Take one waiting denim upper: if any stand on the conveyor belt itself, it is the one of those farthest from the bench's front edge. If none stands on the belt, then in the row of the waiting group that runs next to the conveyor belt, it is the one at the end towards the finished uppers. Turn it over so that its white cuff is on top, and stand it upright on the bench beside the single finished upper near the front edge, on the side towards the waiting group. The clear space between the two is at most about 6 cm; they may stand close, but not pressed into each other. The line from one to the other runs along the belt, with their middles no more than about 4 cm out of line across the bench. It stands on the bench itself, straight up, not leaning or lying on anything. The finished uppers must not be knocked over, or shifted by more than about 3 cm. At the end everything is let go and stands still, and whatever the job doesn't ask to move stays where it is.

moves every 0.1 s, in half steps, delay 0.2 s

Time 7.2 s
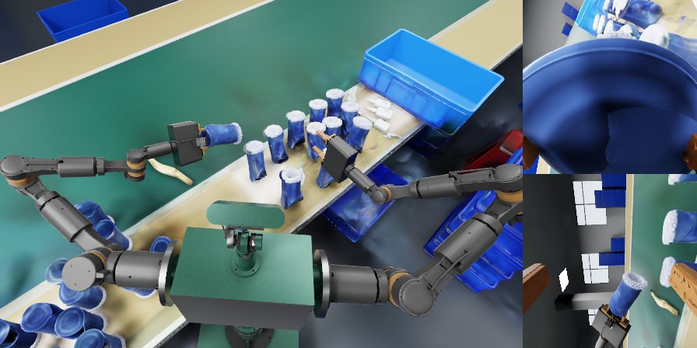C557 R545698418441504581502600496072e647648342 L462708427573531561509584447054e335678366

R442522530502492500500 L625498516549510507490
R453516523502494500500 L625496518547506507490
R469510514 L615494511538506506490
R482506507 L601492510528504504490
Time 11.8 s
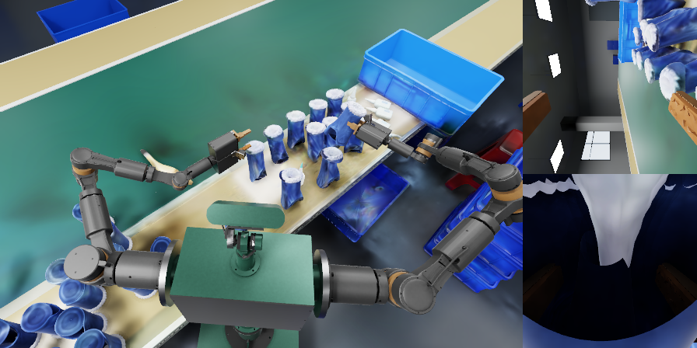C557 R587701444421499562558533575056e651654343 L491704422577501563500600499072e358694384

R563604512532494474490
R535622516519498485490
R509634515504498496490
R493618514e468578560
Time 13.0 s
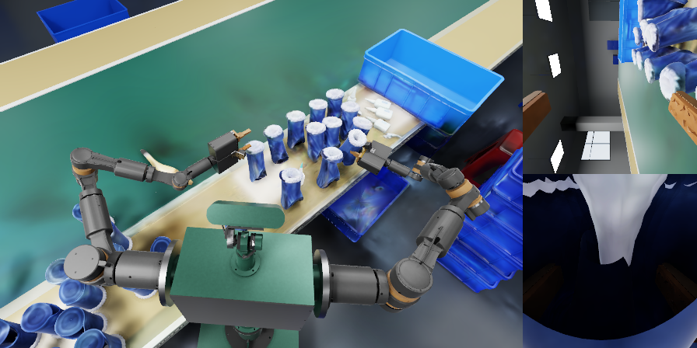C557 R598744449418501558558504582056e646685362 L491704422577501563500600499072e358694384

R494514504
R487528509
R485540511
R488538507
R494534500
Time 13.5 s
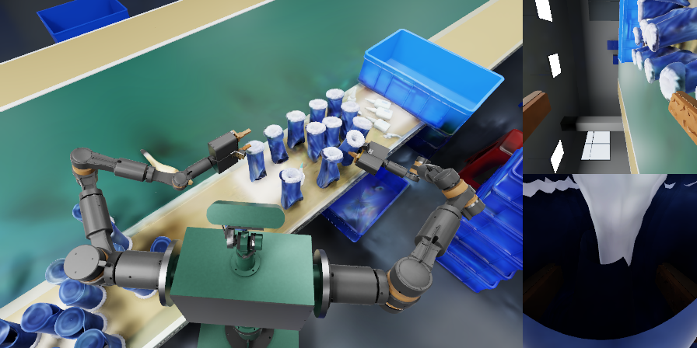C557 R596750451418500558558504582056e644689363 L491704422577501563500600499072e358694384

R498524500
R500518500
R500510500
hold
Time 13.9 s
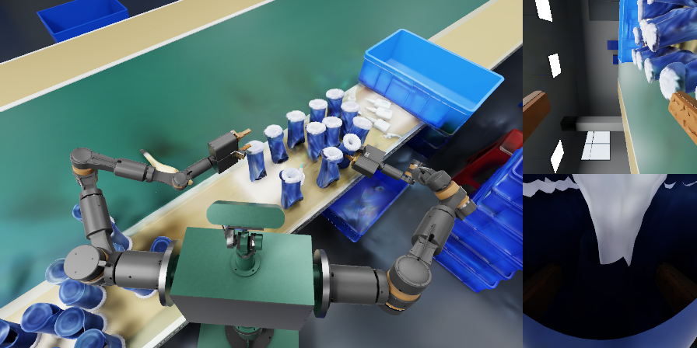C557 R596754451418500557557504582056e643693365 L491704422577501563500600499072e358694384

hold
hold
R500500500500500500518
R502500500502500500517
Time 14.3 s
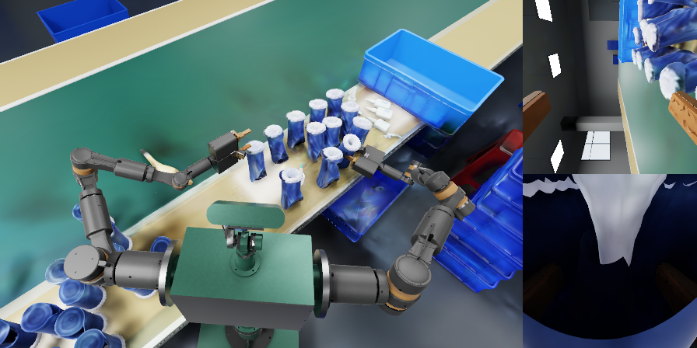C557 R596754451418499557557504582058e643694365 L491704422577501563500600499072e358694384

R510500493500500500512
R515500487
R535500478
R548500467
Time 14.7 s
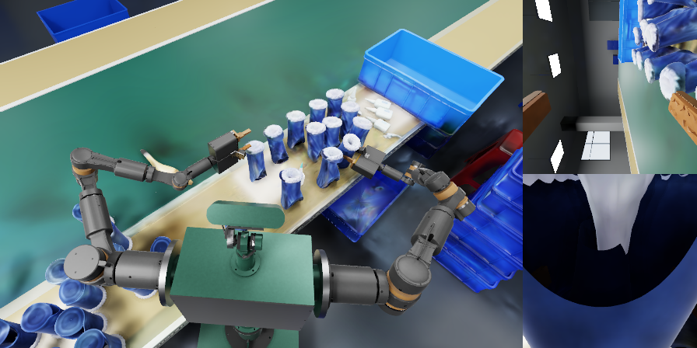C557 R597755450418500558558503582072e644693364 L491704422577501563500600499072e358694384

R565490456
R579478447
R569466458
R558460466
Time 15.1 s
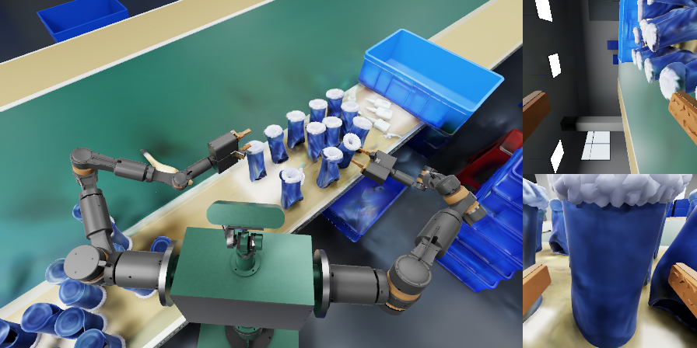C557 R610753441418500557557503582072e650691359 L491704422577501563500600499072e358694384

R537470476
R523482487e503482492
R510490495e496490500
hold
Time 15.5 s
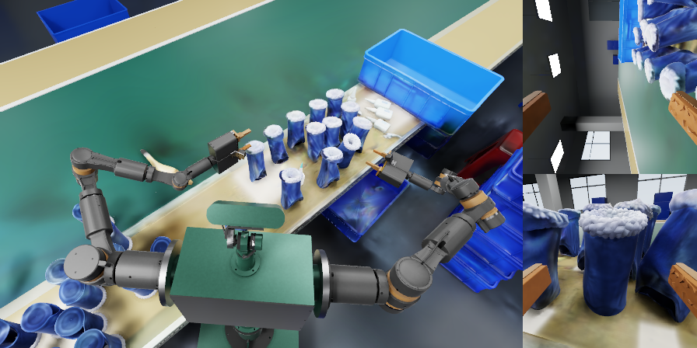C557 R619747434418500558558503582072e655686353 L491704422577501563500600499072e358694384

hold
hold
hold
hold
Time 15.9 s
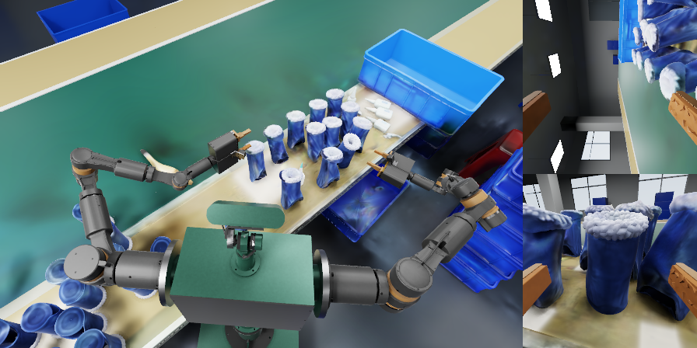C557 R619746434418500557557503582072e655685353 L491704422577501563500600499072e358694384

hold
hold
hold
hold
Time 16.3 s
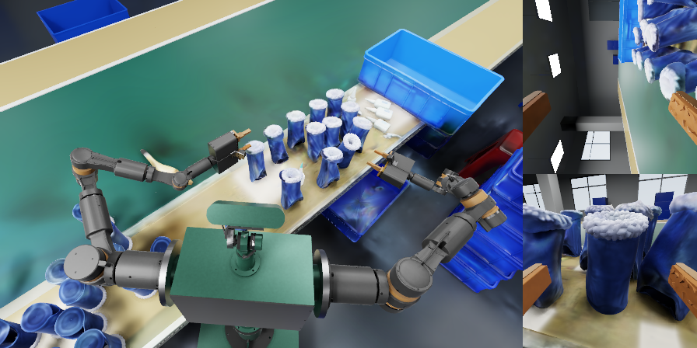C557 R619746434418500557557503582072e655685353 L491704422577501563500600499072e358694384

hold
hold
hold
hold
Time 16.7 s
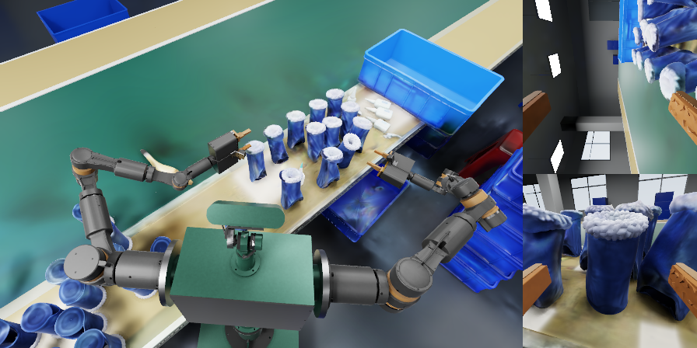C557 R619746434418500557557503582072e655685353 L491704422577501563500600499072e358694384

hold
